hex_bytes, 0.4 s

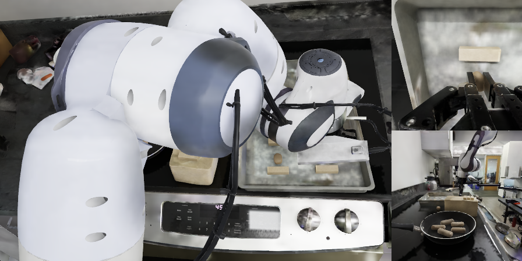R 168 845 513, 12 99 7, -99 12 11, 17. Camera 872, -14 80 59, 99 17 0

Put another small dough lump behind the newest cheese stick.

80C8008068017F77FDFF1
